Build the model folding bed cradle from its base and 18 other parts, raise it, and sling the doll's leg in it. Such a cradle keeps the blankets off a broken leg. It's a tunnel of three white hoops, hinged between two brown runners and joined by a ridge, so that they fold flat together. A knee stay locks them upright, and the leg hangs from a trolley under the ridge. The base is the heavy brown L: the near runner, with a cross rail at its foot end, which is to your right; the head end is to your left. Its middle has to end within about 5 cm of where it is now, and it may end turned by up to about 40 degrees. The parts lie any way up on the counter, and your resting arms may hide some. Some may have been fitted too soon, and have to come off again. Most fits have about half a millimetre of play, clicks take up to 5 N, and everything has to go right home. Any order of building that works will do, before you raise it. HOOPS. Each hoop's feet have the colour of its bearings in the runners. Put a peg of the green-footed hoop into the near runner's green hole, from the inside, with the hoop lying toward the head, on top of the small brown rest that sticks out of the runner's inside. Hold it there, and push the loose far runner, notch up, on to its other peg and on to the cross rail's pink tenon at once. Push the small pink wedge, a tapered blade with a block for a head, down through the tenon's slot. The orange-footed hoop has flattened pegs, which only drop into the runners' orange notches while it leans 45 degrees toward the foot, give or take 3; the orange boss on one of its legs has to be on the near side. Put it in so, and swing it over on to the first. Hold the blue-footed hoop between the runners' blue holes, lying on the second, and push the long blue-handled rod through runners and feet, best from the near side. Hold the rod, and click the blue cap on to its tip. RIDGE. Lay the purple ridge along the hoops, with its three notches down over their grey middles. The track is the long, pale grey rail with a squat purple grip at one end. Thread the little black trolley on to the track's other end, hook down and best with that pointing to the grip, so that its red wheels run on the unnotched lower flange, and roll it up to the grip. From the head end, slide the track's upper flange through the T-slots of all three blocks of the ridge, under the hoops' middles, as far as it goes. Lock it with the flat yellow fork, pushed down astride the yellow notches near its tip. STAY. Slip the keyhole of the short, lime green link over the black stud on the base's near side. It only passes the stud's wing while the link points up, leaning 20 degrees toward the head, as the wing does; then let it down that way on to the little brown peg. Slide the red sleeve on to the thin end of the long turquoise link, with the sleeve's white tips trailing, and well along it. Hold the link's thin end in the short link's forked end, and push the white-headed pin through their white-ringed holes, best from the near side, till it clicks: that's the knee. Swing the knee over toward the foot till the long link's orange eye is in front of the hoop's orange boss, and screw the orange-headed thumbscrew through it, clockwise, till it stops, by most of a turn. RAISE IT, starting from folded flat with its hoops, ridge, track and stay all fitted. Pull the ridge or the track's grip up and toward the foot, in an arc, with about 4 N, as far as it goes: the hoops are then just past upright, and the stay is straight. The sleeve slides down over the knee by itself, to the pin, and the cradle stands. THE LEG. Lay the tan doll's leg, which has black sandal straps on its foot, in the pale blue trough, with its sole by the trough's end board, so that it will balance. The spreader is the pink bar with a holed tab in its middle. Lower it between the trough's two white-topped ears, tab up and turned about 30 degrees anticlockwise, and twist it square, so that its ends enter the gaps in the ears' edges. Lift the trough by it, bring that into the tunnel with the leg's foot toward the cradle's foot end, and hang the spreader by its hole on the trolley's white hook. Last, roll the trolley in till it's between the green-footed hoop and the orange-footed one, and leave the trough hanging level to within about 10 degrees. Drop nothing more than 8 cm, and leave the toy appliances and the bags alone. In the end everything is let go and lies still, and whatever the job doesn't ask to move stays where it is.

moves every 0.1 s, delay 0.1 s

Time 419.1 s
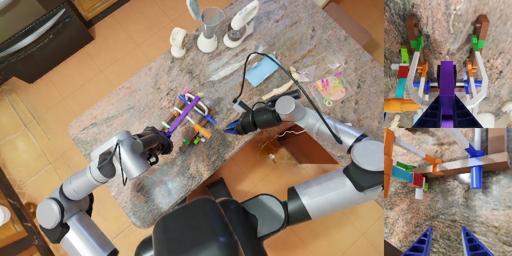C580 R537718289429570495546553571034e612626250 L477698279521594527422499563014e410651221

L504499504
L504499504
L503499504
L503499504
L504499504
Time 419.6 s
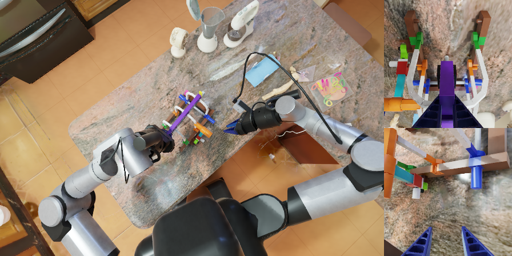C580 R537718289429570495546553571034e612626250 L478698281521594527422500563014e411651223

L504499505
L500500500
L500500500
hold
hold
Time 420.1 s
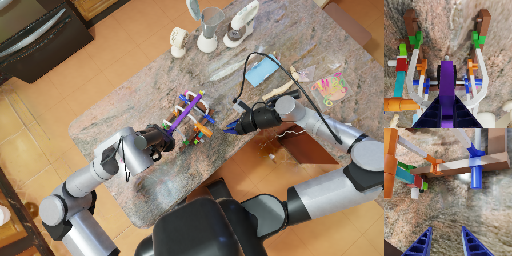C580 R537718289429570495546553571034e612626250 L478698281521594527422499563014e412650223

hold
hold
L500500500
L500500500500500500514
L500500500499500500514
L500500500499500500512
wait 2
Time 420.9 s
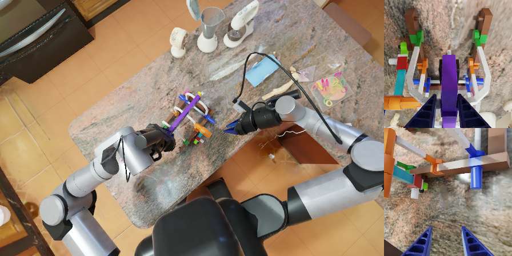C580 R537718289429570495546553571034e612626250 L479698281521594526422500563027e412651223

hold
hold
hold
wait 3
R509501507500508497513 L498489497
R519502514501516495513 L495479494
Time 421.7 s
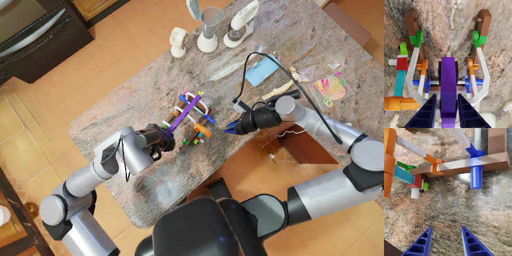C580 R539719290430571497550552569039e612625249 L478697280521594525422500563027e411650223

R523502517501518494507 L492475494
R523503515500518494500 L490479492
R522502516501518494500 L481489490502500500510
R522502516501518494500 L474498488502500500510
R519502514501515495500 L471510486501500499505
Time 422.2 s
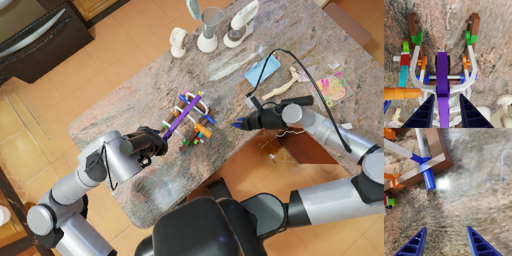C580 R550720298440578518574545550046e614621242 L471689277521594527422499563033e407646218

R517501512501513496500 L471514486e475507470
R515501510501511497500 L473515486e478506471
R515501510501512496500 L474516487501500499500
R516502511501513496500 L474518487
R514501510501511496500 L475518487
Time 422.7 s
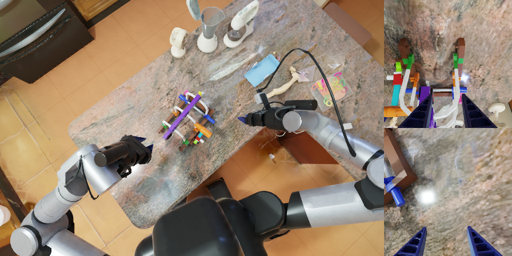C580 R559721304452582533587539531046e614618240 L457695271522593529422499563036e396649204

R515501510501511496500e492488503 L475517487501499499500
R516501512501513496500e490486505 L473518487
R515502509500511496500 L476517488
R514501509501510496500 L478517489501500499500
R516501511501513495500 L476519487
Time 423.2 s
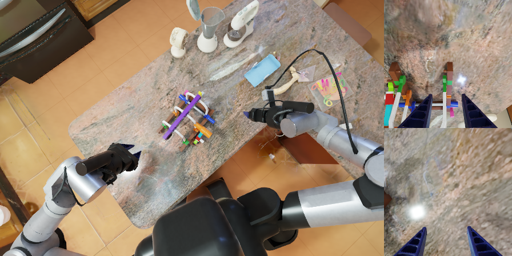C580 R567722310466584542594532511046e610613241 L444704265523593530422499563036e389652189

R514502509500511496500 L477518487500499499500
R513502509500510496500 L477518488e496507474
R516502511501512496500 L475520488501499499500e497506472
R515501511501511496500 L475520489
R516502510500512495500 L475521488500499499500
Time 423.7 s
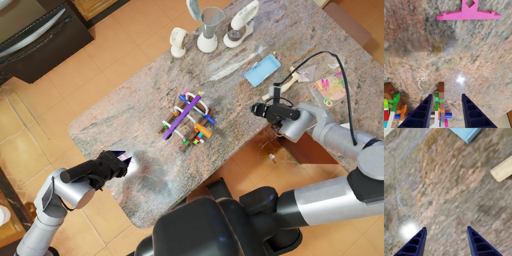C580 R575723316483586549596525490046e606609246 L432713259524592532422499562036e387654175

R516501513501513495500 L475523488
R512500512501510497500 L478521490500499499500
R512500512501511497500 L480522491
R516500513501513496500 L478525490501499499500
R512500512501510496500 L481523490
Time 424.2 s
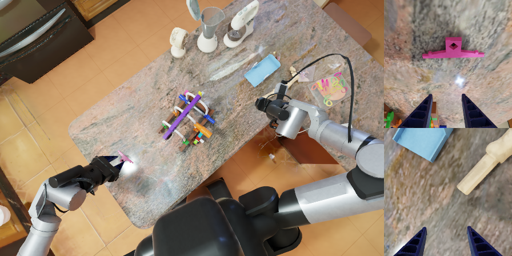C580 R584724321503586551593517466046e608615248 L419725254526591533422499563036e387654166

R515500513501513496500 L490512494
R519501516501516495500 L498503499
R521501518501517495500
R521500518502518495500
R522500518502518494500
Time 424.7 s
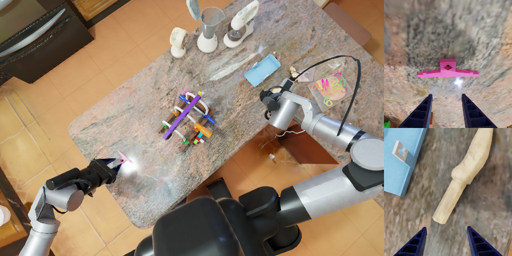C580 R595726328526584548580509441046e609626253 L417728253526591533422500562036e387655163

R521501518501518494500
R519501517501517495500
R515500515502514497500
R513499512501511497500
R507499507501506498500
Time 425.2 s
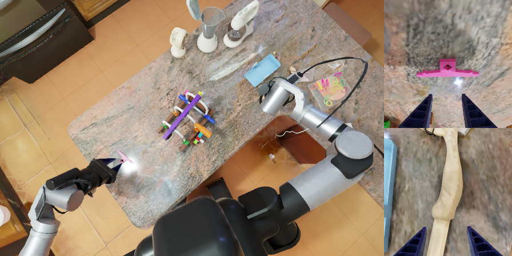C580 R604727335544581539563504423046e609639260 L417728253526591533421500562036e387655163

R505499506501505499500
R507500505500505499500
R507500506500505498500e496515505
R506500505500505498500e497514504
R505501504500505499500
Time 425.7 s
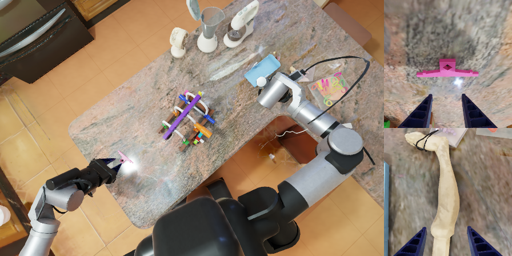C580 R608727337550579535555502417046e606645263 L417728253526591533421499562036e387655163

R505500504501504499500
R505500504501504499500
R504500503500503499500
R502500502
hold
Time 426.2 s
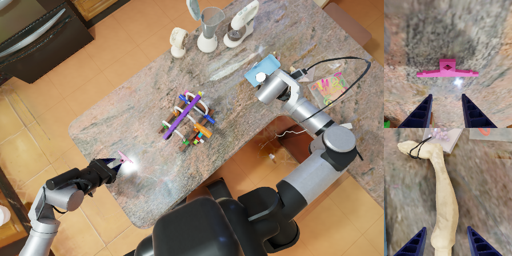C580 R610727339554578532550502413046e605649264 L417728253526591533421500562036e387655163

hold
hold
R503509501
R505516502
R506518501
R505514501
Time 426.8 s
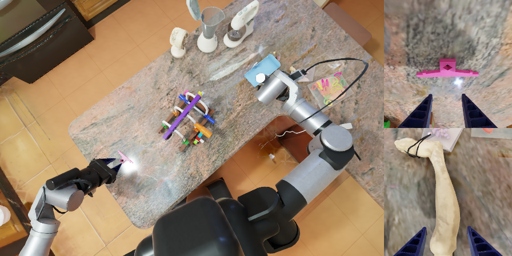C580 R611731340554578532550502413046e604651265 L417728253526591533421500562036e387655163

R505511501
R504509501
R504507501
R503507501
R503507501
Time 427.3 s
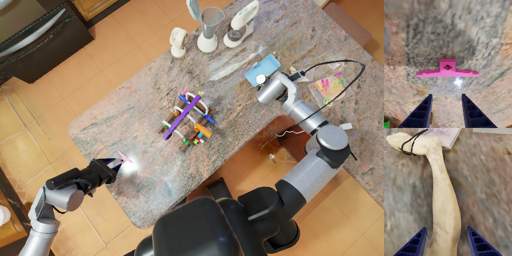C580 R613735341554578532550502413046e604654265 L417728253526591533421500562036e387655163

R503507501
R503506501
R502504500
hold
R501501500500500500460
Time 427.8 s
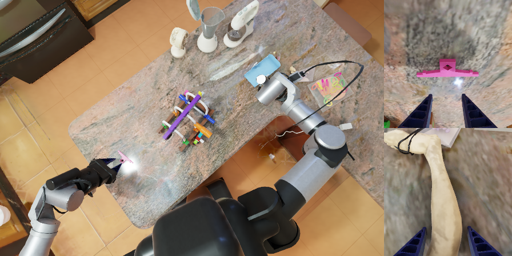C580 R614738341554578532550502413046e603655265 L417728253526591533421500562036e387655163

R501500500500500500460
R500500500500500500467
R500501499500500500468
R500501499500500500468
hold
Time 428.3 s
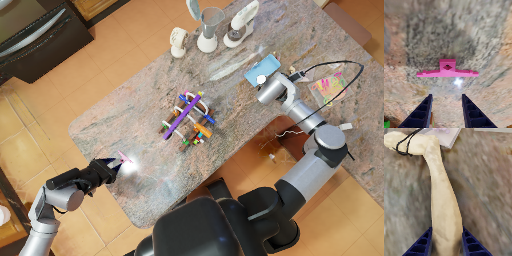C580 R614737341554578532550502413033e603655265 L417728253526591533421500562036e387655163

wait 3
R500487500
R499474500
R492464507500501500490
R484464512
R476471517502502500490
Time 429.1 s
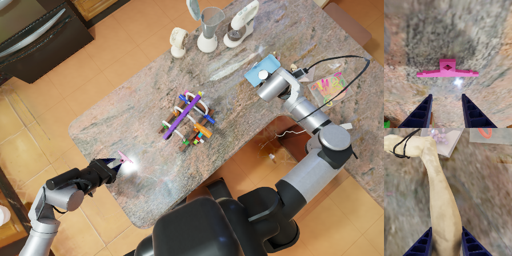C580 R612727342554578531549500413032e602652267 L417728253526591533421500562036e387655163

R472478518501503500490
R469482519501503501490
R481486514
R480489513501502500490
R476488515500503499490
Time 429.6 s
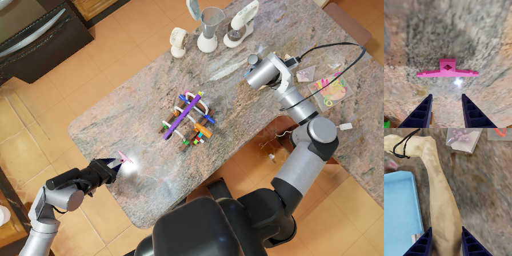C580 R601720349555578529545501411032e593654274 L417728253526591533421500562036e387655163

R467487520500503500490
R479489514
R480498513501502500490
R481503513
R480504511500501500490
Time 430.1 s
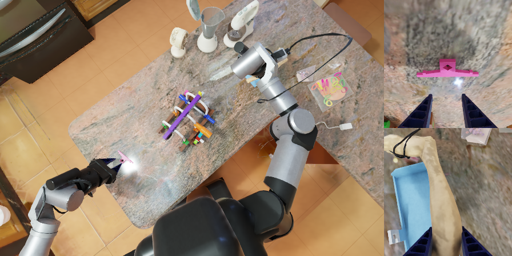C580 R587718356557578527542501409032e578656281 L417728253526591533421500562036e387655163

R492506507
R497511504
R499512502
R500506501
R500505501
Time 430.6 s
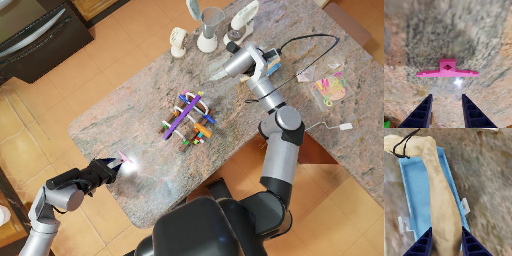C580 R584723358557578526541500409032e571658283 L417728253526591533421500562036e387655163

R501505501
R501506500
R501505500
R500505501
R500505501
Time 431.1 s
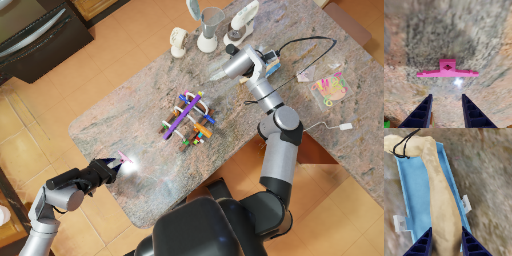C580 R584726358557578526541500409032e571660282 L417728253526591533421500562036e387655163

R501504501
R501502501
hold
hold
hold
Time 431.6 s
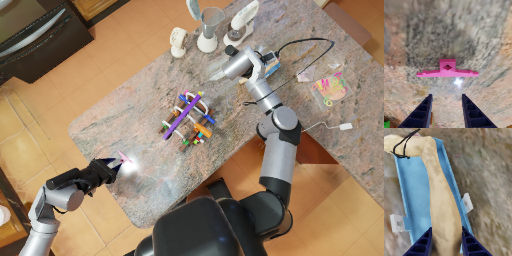C580 R584727358557578526541500409032e570661282 L417728253526591533421500562036e387655163

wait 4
R500503500500502500490
R500506500500503499490
R500507500499503499490
R500504500
R501503500500501499490
R501505500500502498490
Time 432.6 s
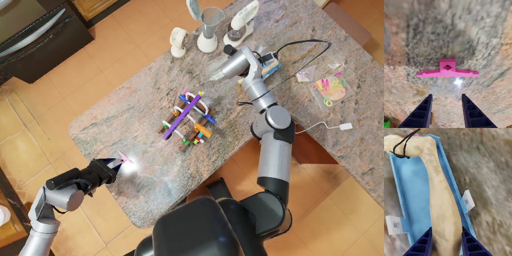C580 R584730358559577524538500407032e565662283 L417728253526591533421500562036e387655163

R500507500
R500505500499502499490
R502502500e487499501
hold
hold
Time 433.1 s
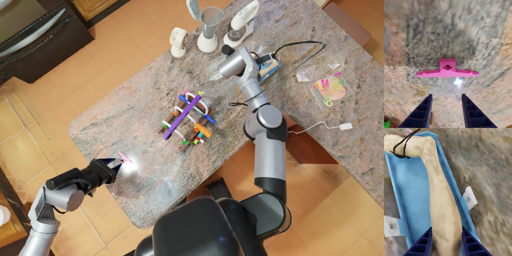C580 R584732359561576522535498406032e559662284 L417728253526591533421500562036e387655163

hold
hold
R500503500
R500505500
R499506499
R500505500
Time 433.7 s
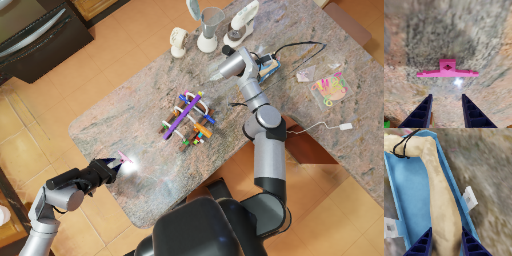C580 R584733359561576521535498406032e558663284 L417728253526591533421500562036e387655163

R501507500
R501505500
R500505499
R500505500
R500506500
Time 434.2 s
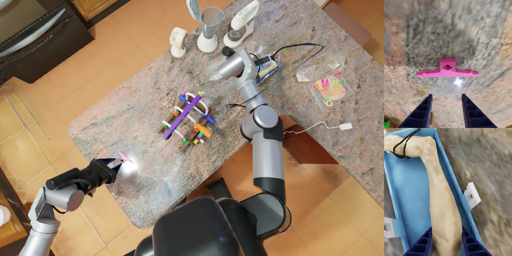C580 R584736359561576522535498406032e556663283 L417728253526591533421500562036e387655163

R500503499
R500500500
hold
hold
hold
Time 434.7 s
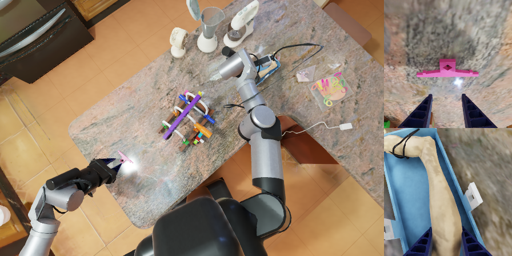C580 R585736359561576521535498406032e554663283 L417728253526591533421500562036e387655163

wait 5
R499500500500500500514
R499500500500500500509
R500500500500500500507
hold
hold
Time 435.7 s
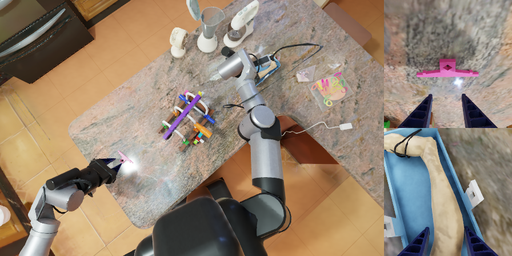C580 R584736359561576521535498406040e554663284 L417728253526591533421500562036e387655163

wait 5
R491489497
R482478494
R476474494500498501540
R477475494500498501540
R491483499499493503540
